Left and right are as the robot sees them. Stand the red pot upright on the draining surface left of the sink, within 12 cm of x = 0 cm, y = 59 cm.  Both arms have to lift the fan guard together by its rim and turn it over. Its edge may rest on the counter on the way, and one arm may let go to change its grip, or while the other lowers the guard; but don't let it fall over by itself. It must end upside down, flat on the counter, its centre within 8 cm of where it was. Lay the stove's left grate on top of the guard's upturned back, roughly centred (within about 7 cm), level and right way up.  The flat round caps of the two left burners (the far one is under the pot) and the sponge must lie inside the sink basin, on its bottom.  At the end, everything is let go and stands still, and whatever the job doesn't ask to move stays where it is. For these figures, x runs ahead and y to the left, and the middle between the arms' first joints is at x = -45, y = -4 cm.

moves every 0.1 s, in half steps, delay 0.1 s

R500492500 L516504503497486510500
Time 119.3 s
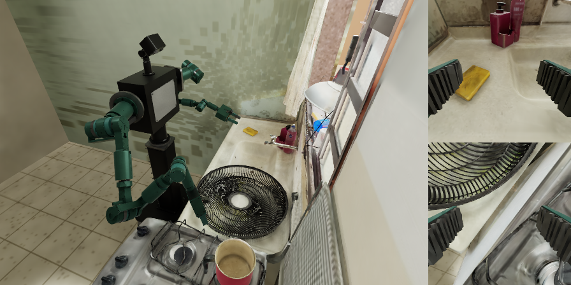C534 R487710401527596492532483407080e418680388 L547707621587537469466500406080e416687667

R497486497502502499500 L528504501493472517500
R496478495501504497500 L540502498490462520500
R494474496501506497500 L542504500492458524500e592560401
R494468496503506497493 L541506502492456526500e617552418
R495460493502506495493 L547500502494456524500
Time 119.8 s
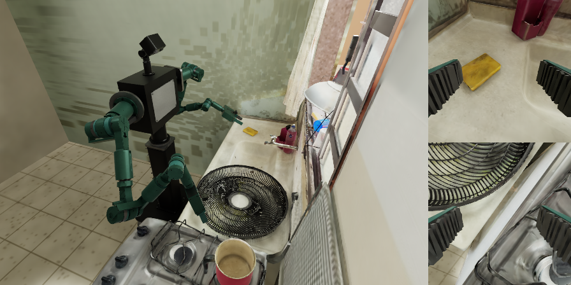C534 R487705401529596493530484406079e419679387 L555711624584554494498492400080e431697647

R497454491502508495492 L549502499491458522500
R495448491504508494495e516474479 L546502498489458523500e639512420
R498446490506508494493e515470476 L545502501489456523500e644500440
R499446485504508494495 L546500503491456522500
R503450480504508492494 L539502503490456520500
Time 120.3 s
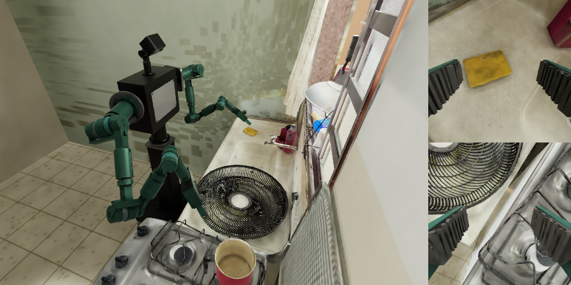C534 R487690399534594495522486404066e423673383 L568714626563575523545490411080e468701624

R506458476504508492495 L535500502490456519500e608470457
R509464471504510494494 L531502504489454517500e602466470
R513468470506510494500 L532500506490454514500
R515474465505510492495e489480476 L525504504488454513500
R517478460504510492500e487480475 L522502503487454511500
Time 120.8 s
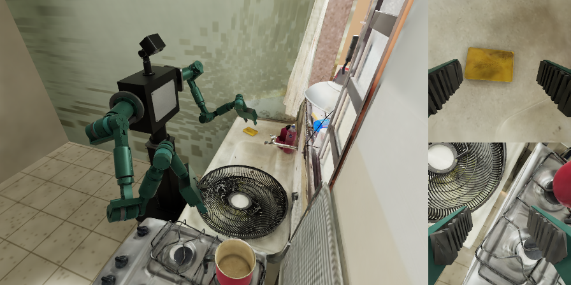C534 R491679391542591496514489402058e425669380 L575716628535587536580492440080e493692612

R522482454504510494500 L517504505488452509500
R525486453506510494500 L515502505488452507500e560462489
R525490453505510492495 L511502507487454505500e552466496
R527492452505510492495 L507504508489452504500
R527490452504510492500 L503504508490452502500
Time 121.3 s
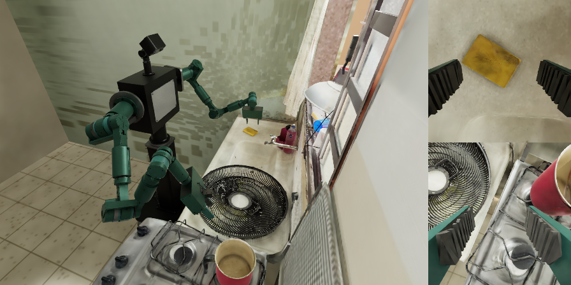C534 R499675379549587497505493400053e424665376 L577719630511593535599494484080e508682608

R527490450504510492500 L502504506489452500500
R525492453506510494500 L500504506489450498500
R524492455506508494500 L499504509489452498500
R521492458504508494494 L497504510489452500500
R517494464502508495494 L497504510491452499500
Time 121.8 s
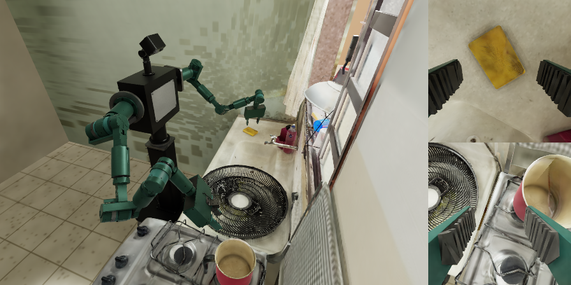C534 R505673368554584496497497400051e423664375 L576720632497596527596496526080e516676607

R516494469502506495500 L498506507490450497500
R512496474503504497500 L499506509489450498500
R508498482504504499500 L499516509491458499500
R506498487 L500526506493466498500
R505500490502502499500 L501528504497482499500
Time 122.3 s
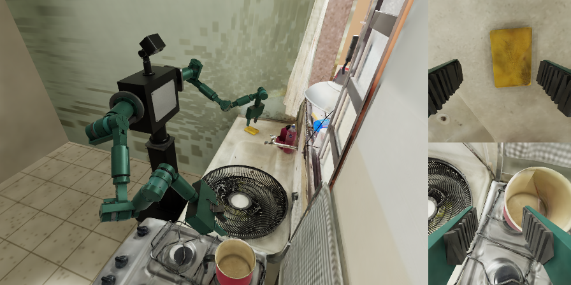C534 R510671361557582496493500400047e424663374 L574724634487598513574501568080e521672609

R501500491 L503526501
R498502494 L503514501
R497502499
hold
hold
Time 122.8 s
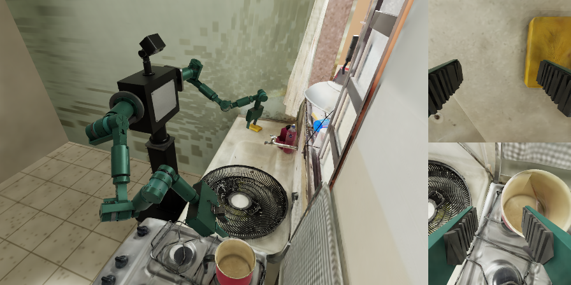C534 R511671360557582496493501400047e424662374 L575728635487598512572501569080e521673610

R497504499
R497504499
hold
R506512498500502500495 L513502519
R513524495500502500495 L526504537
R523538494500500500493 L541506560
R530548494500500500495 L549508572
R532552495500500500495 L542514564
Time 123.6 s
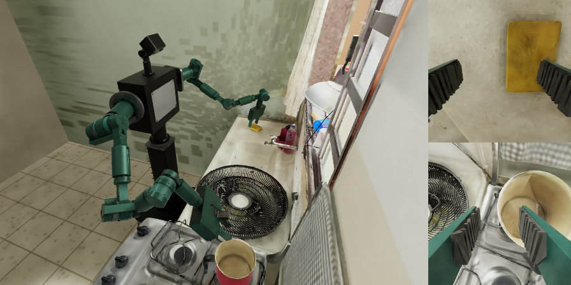C534 R515677358558581495491500400039e425664376 L582729646487598513572500569080e526671617

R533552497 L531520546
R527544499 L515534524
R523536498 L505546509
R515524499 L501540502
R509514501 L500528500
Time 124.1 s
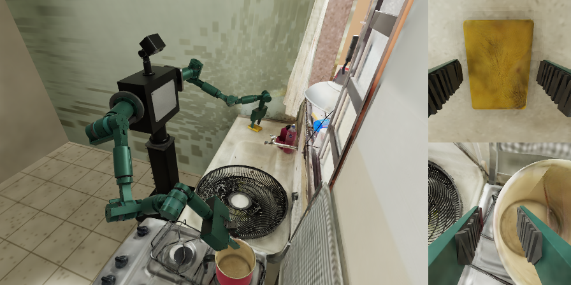C534 R521687357558582495491500400036e426668379 L587737651488598513572500569080e530670624

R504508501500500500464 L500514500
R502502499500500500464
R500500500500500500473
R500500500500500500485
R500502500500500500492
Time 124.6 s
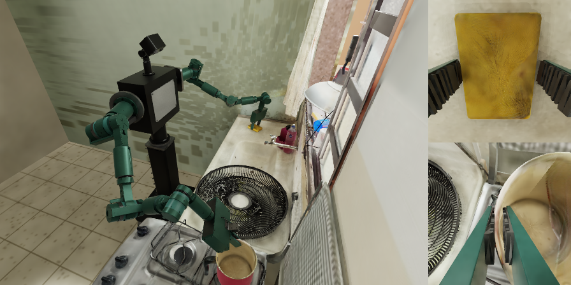C534 R522689357557582495492500400008e426668380 L587740652488598513572500569080e529671625

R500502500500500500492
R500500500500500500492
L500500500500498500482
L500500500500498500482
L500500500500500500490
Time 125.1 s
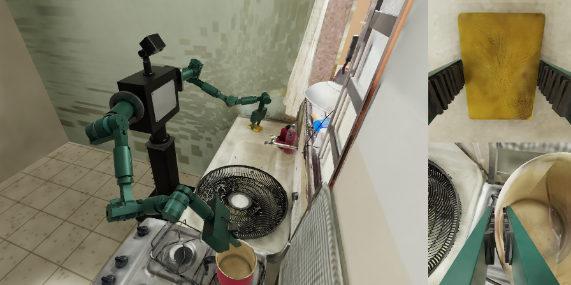C534 R522689357557582495492499400008e426668380 L587740652487598513572500569065e529671625

hold
hold
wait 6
R500478500 L500476500
R500454500 L500450500
R501452515 L499448485500510500500
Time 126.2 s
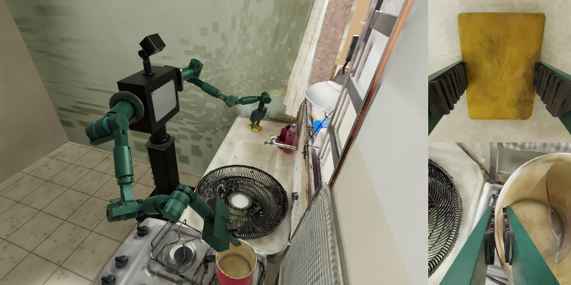C534 R522687358557582496491501400008e427667380 L586737652487598512572501570064e529670624

R499458528500496500493 L497456474500520500500
R498476560500490500493 L492476448500534500500
R498494588499486498493 L488494432500546500500
R498502611500482500493 L485502423500552500500
R496504625500480500493 L486502424500552500500
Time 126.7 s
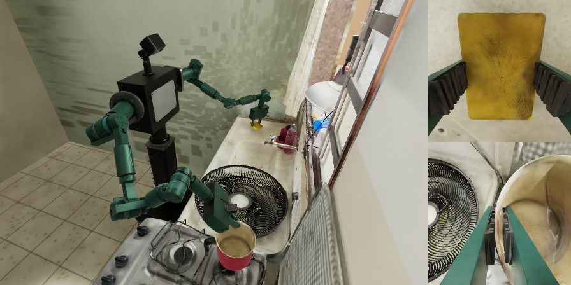C534 R521680376556583501500501400008e431667382 L584729638493598516591500541064e525671615

R496502631499480498493 L485504423500552500500
R496504631500480500493 L485504423500552500500
R497506627500480500493 L486506424500550500500
R498506630500480500493 L487504424500552500500
R498508630500480500493 L487504422500552500500
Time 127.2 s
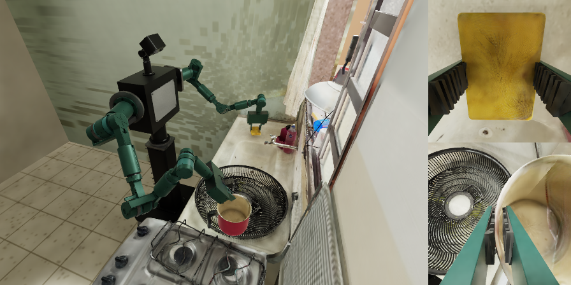C534 R520681411556582511518501402008e436673393 L581730618501598517600500493064e515676605

R498508630499480498493 L485504423500552500500
R498512630497480499493 L485504423500552500500
R498514630500480500493 L485504423500552500500
R499516628500480500493 L486504424500550500500
R500516630499482498493 L485504423500552500500e480508492
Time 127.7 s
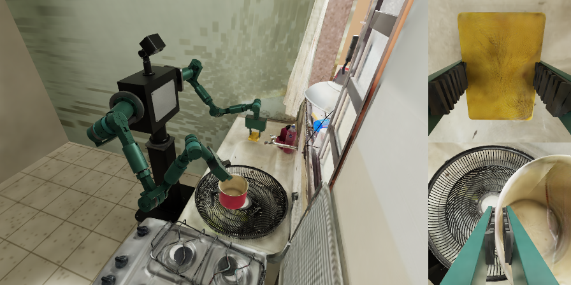C534 R519685442553582520534501406008e442677407 L578731600508598515587500451064e507678599

R501518632500482500493 L487504422500552500500e484508497
R501520632500480500493 L486504424500552500500
R502518631502480499493 L488510426500552500500
R499520628500482500493 L490518431500552500500
R500520630499482498493e513498565 L494540441500552500500
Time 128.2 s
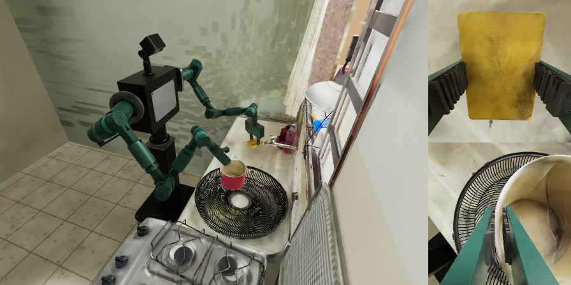C534 R519690476549583528549501413008e446680426 L575733580515598509553500415064e503679597

R501518632499480498493e512496564 L496558448500552500500e499514520
R499520628500480500493 L504586464500550500500e504518535
R501518632502480499493 L510612481501548502500
R501518632502482499493 L508604493501532502500
R500518630500482500493 L505582496500516500500
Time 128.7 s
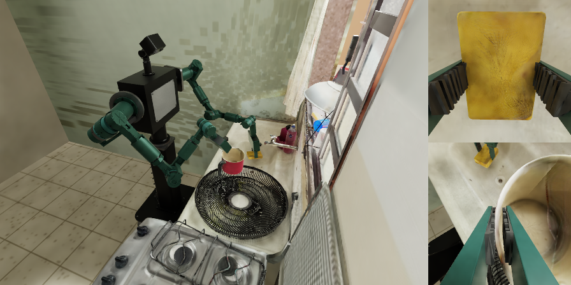C534 R519696510544582536563501422008e449679444 L575754569516599501510499400064e502683601

R497520627499480498493 L500556500500508500500
R497520628499480498493 L500534500
R499516611500484500493 L498518501
R500512594500486500493e519466540 L500504500
R499508562500492500493e521470516 L500500500500500500516
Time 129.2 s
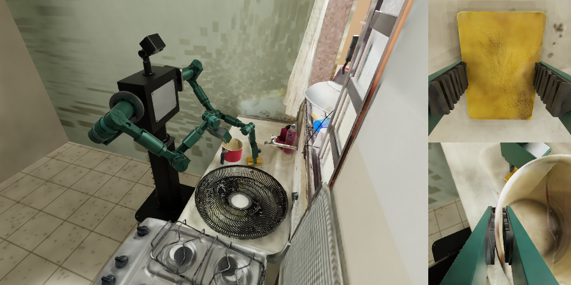C534 R519702542538582542574501433008e451674462 L575765569517599500504499400064e503683603

R501500538499494498493 L500500500500500500516
R502500516 L501500502500500500509e508500510
R502498506 Le508500510
hold
hold
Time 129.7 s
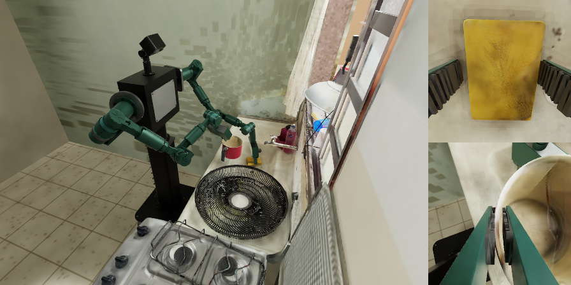C534 R519703549536583543576500436008e453670465 L576764569517598500504499400079e503683604

hold
hold
L496476501
L491452503
L482424498499492504500
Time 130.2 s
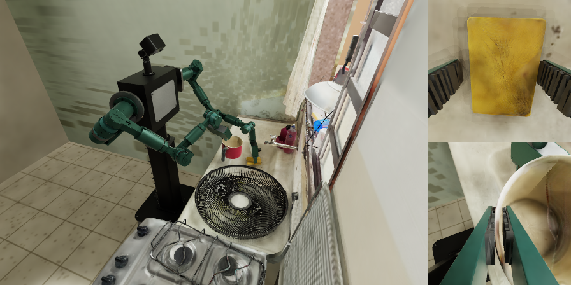C534 R519703549536582544577500436008e453669465 L575761569517599500505499400079e503683604

L475398490497484510500
L470384483494476513491
L467380480493472517491
L466378476493472517490e533458473
L468380477493470515493e534454475
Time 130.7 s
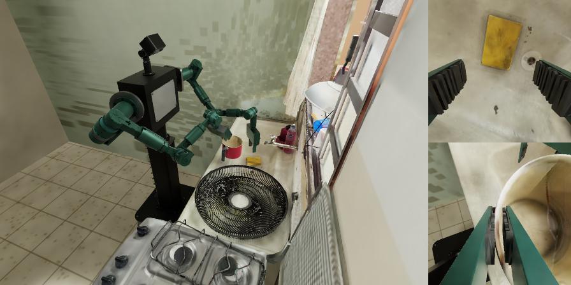C534 R519703549536582544577500436008e453669465 L567733567505600499524498403070e505678598

L467378480493470517491
L468376477493472517493
L467374474492472518491
L466376476492470518494
L467398461491470516493
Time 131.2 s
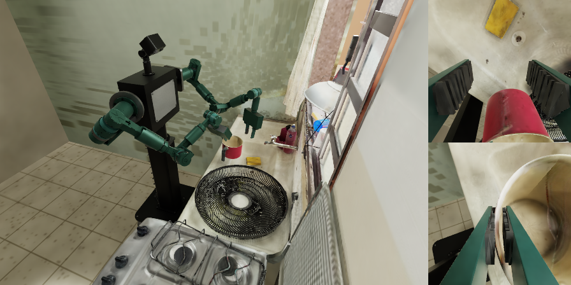C534 R519703549536582544577500436008e453669465 L558701561490599492551499414056e512663588

L465412445489468517494e510446469
L462442418486468516494e495462470
L462468401486468514500
L466488406488472513500
L469494413489476510500
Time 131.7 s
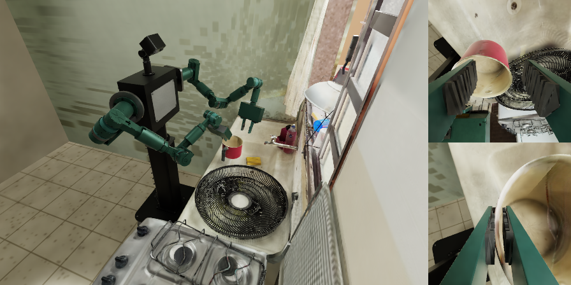C534 R519703549536582544577500436008e453669465 L549685542480595477575500434048e512652579

L480496444492484507500
L488500466495490504500e499506504
L496500484e508508510
L499502496
hold
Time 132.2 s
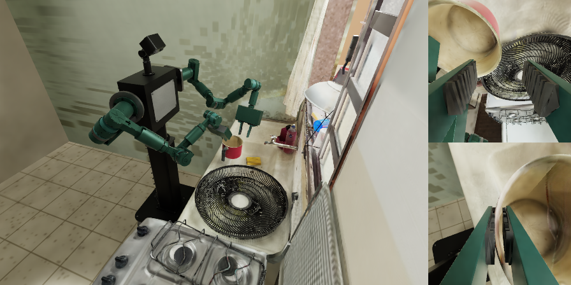C534 R519703549536582544577500436008e453669465 L544684530478593469582500443048e508652577

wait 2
L499516498500500500493
L496534495500500500493
L491558493500500500492
L490572489500500500494
L486566486e494542524
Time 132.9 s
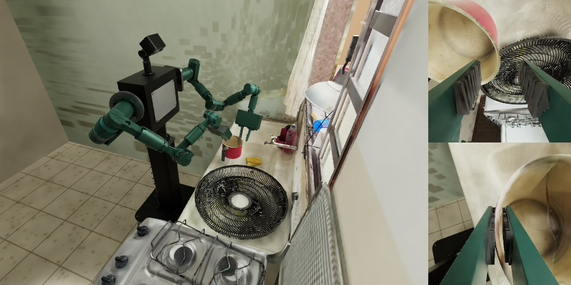C534 R519703549536582544577500436008e453669465 L544693529479593469583500444038e507656578

L486556484e499536526
L490542491
L495526493
L499512496500500500463
L500502500500500500463
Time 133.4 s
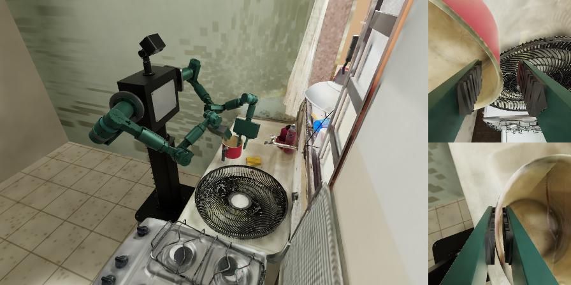C534 R519703549536582544577500436008e453669465 L542704526478593469583500444032e505663582

L498500501500502500472
L500500500500500500484
L500500500500500500491
L502500499500500500491
L502500499500500500491
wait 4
R499500498500500500529
R498500501500500500529
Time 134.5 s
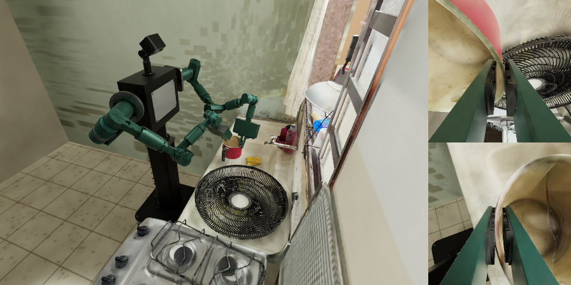C534 R519702548537582543577500436011e453669465 L541704526478593469582501443009e505663582

R500500500501502502522
R499502498501502502510
hold
hold
hold
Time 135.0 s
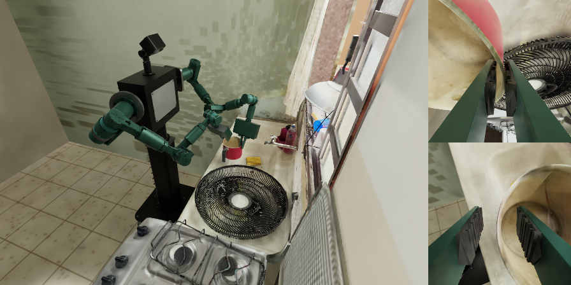C534 R519702549537582544577500436035e453669465 L541705526478593469582501443009e505663582

R492482490
R484464480
R477444466499498498500 L506502523500510500492
R471436455e528482454 L512504547500518500492
R480456439497492499500e530482436 L525506580500530500492e549512553
R489478423494486500500 L533506603500540500492e562510567
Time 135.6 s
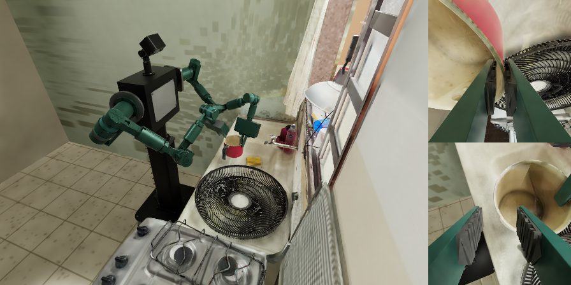C534 R513689542536582545578500438035e457668458 L543705533475592471576500435009e508664586

R497496403492482501500 L538508616502544499492
R504508386489478500500 L540508622502546499492
R506512375489476498500 L538508624500546500492
R504510375489476500500 L539510626500544500492
R502512376487476500500 L536512623501542502492
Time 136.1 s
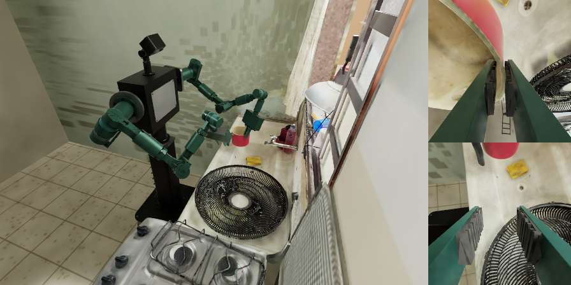C534 R513690514527586544589495455035e459666435 L553707564466593484541499409009e522665603

R502510376489476500500 L536512623503542501492
R504512375489476500500 L536512623502540499492
R503512373487476500500 L535512626500538500492
R501512374487476500500 L533514626500538500492
R500510377489474500500 L531514623502538499492
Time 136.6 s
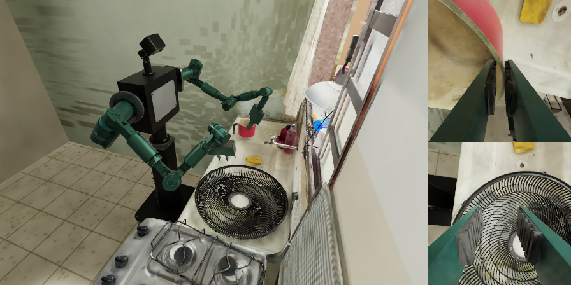C534 R513693481518590540597490479035e457662412 L562710597463593498502498400009e531664621

R491516376487472500500 L532514625503536501492
R485520376487472500500e471486438 L534514624503536501492
R472526380485468499500e466490440 L528516601500528500492
R459532387485466499500 L520518574500520500492
R446538392483464500500 L511532543502512499492
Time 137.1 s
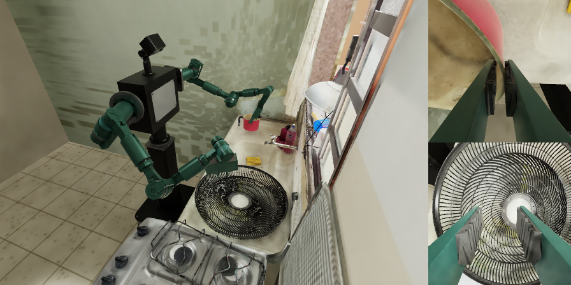C534 R509698446508595531598487514035e448656392 L571715628464593510468498405009e535663638

R439540396483462500500 L504544518
R431546404481460500500 L500538506
R428548407481462500500 L499528503
R435542419484466502500 L499514503
R443536429485472501500
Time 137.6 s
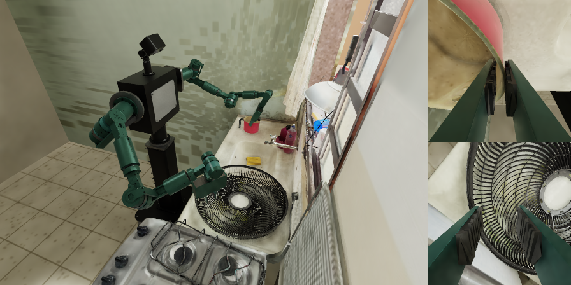C534 R492710421500599516587492549035e435655378 L571722631465593511468499405009e534665641

R463538456491482499500
R482542481496492499500
R492536496e487520505
R496524501
R499512503
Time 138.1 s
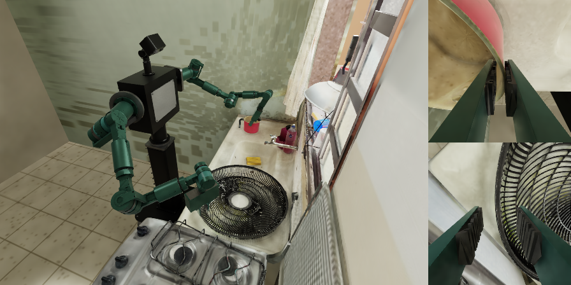C534 R486718415499599512582494557035e428655373 L571722631465593512468499405009e534665641

R500504500
hold
hold
L500500500500502500528
L500500500500502500528
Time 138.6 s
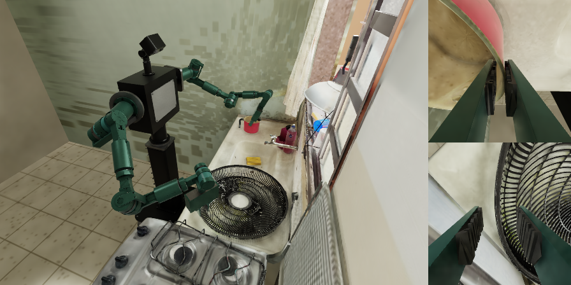C534 R486719415499599512582494557035e428656374 L571722631465593512467499406015e534665641

L500500500500500500521
L500500500500500500509
hold
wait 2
L502476499
L504452499
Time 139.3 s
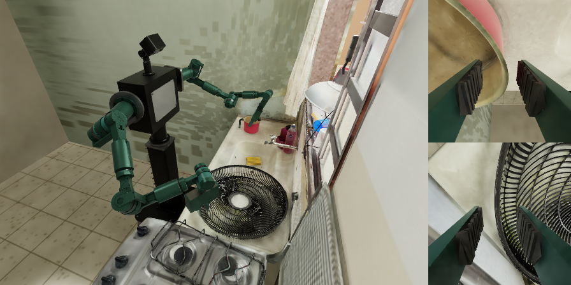C534 R486719415499599512582494557035e428656374 L571721631464592512466499406036e534664640

L506436487
L506428481497498499500
L501448455494496496500
L495474432493496492500
L488488400490496491500
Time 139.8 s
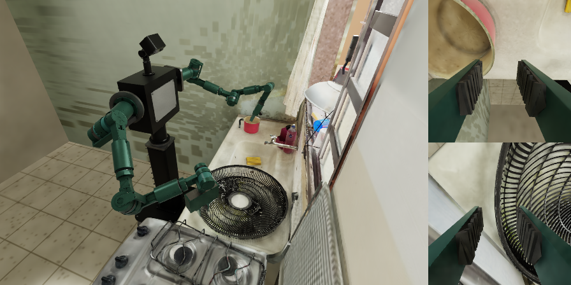C534 R486719415499599512582494557035e428656374 L572707622468594509469498405036e536661635

L483496383490496489500
L482498373489496487500
L482498375490494489500
L481500371488494490500
L478500374487494488500
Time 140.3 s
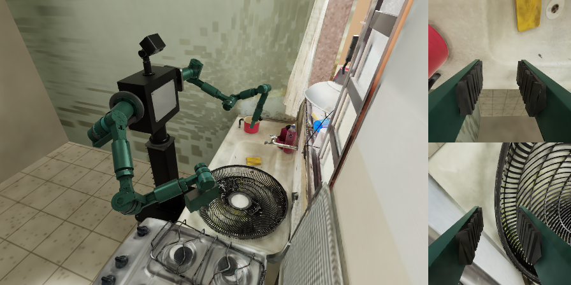C534 R486719415499599512582494557035e428656374 L568707593476597499474493404036e531664621

L473504372489494487500
L471506372490496489500
L468508375490496491500
L464510377490496491500
L460514376490496489500
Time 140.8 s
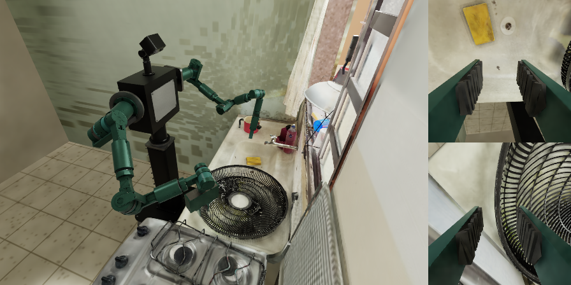C534 R486719415499599512582494557035e428656374 L560708556488598487478485404036e521666603

L458516377490494491500
L457516381492494490500
L459516381492496490500
L463514392491498493500
L465514404493498492500
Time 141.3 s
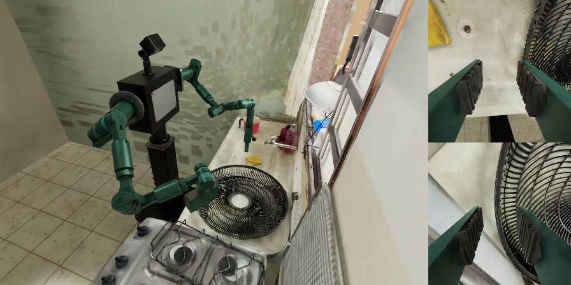C534 R486719415499599512582494557035e428656374 L550713527497598480482479404036e511666590

L476522434495498493500
L488532460e497498497
L495530481e509500507
L499524492
L501514497
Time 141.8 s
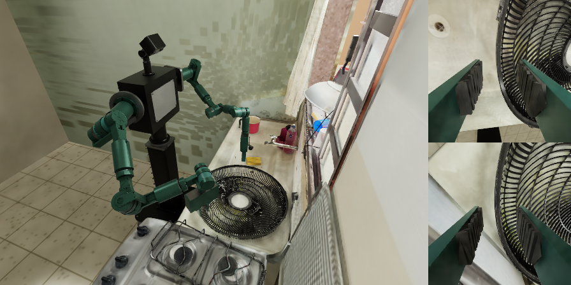C534 R486719415499599512582494557035e428656374 L546719514500597477482478404036e507664586

hold
hold
hold
R497522503 L501522496
R494544506 L503544490
R493560509 L500556489
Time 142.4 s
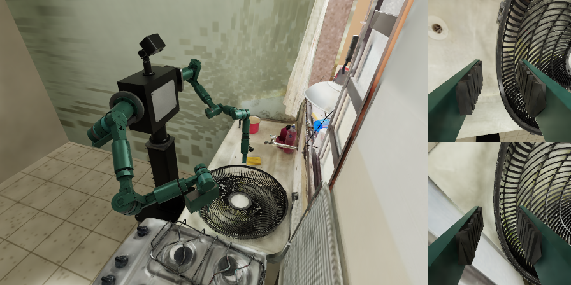C534 R486723416500599512582494557035e427658374 L547725513501597477483478404036e507664586

R497564510 L500556487
R496550508 L498544490e503498503
R498534505 L500530494e506498504
R499516503500500500464 L499514496498500501464
R500504500500500500464 L502502499498500501464
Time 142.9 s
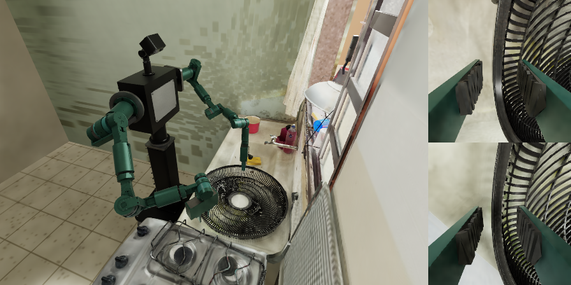C534 R485734417499599512582494557031e425663376 L546735511500597477482478404031e507664585

R500500500500500500474 L500500500500500500473
R500500500500500500483 L500500500500500500485
R500500500500500500484 L500500500500504500487
R500500500500500500484 L501500502501504497487
L500500500501504497487
hold
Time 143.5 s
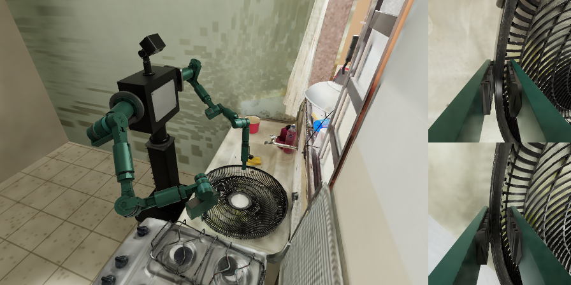C534 R486734418500599512581493558017e425663376 L547734511500597476486477404013e507665586

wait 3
R494480502 L493478505499502498490
R491462505499500496490 L488458509498500494490
R497460503495498485490 L493448509495498485490
R503462503491498476490 L495444510492498477490
R511470500491498474490 L498450513491498476490e500538542
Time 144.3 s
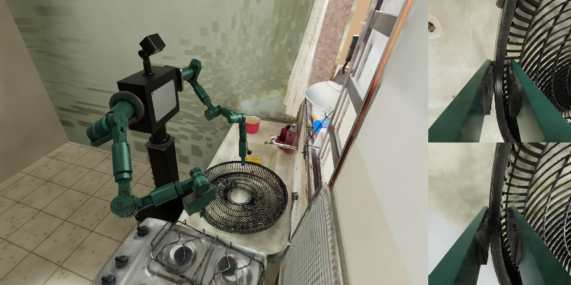C534 R485728419507599510580489559017e423661374 L545725512509596474484475404013e506670590

R515478501491496476490 L503460514491496476490e507532542
R523480500489496474490 L509462512491496474490
R530480500489496474490 L513464512491496474490
R540480498491494474490 L517464511489496474490
R542480498491494476490 L521468512489494476490
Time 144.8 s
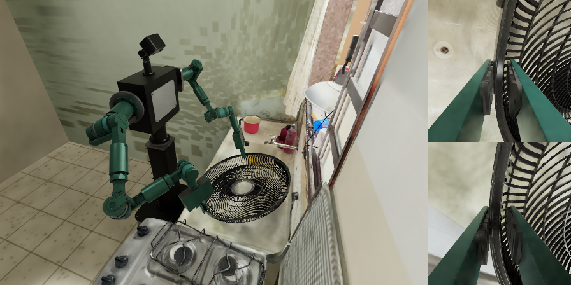C534 R490722420530595502574476563017e418659371 L547713515532588466480471406013e504678599

R541480496489496474490 L519468510491494476490e510514535
R541480496489496474490 L517470511491494476490e511514536
R542482498489496476490 L519474512489496474490
R544482497489496474490 L519474510489496474490
R545482496491496474490e497500499 L522478509491494476490
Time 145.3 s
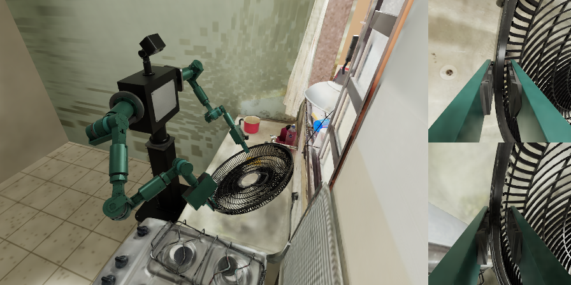C534 R501717419551586495564466569017e417661372 L552705517553575460476468408013e504683607

R547484494491496474490e497498499 L525480506489496476490
R547482489489498474490 L526480501489496474490
R547482489489498474490 L529482502489496474490
R545482490491498476490 L529482498489498476490
R547482488491498476490 L530482495489496476490
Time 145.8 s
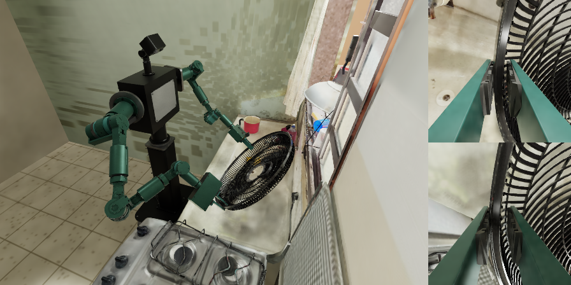C534 R514712417571570489553459574017e415664373 L559698517570555455470465411013e503687614

R546484486491500474490 L531482491489498474490
R545486484491500474490 L531484491491498474490
R541490485493500475490e490514508 L531486493491498476490
R541488485492500473490e491518512 L533486490491498474490
R542490487492500473490 L531488493491500474490
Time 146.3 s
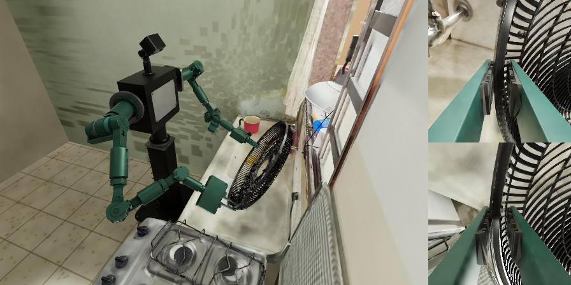C534 R526709412585550484541454579017e412669376 L567693514581532452463465414013e503688618

R540494488492500473490 L530490494491500476490
R538494488492500473490 L530490494491498474490
R538492486492500473490 L528490494491498474490
R535498490493500475490 L524496496491500476490
R533502490492502473490 L524502496492500473490
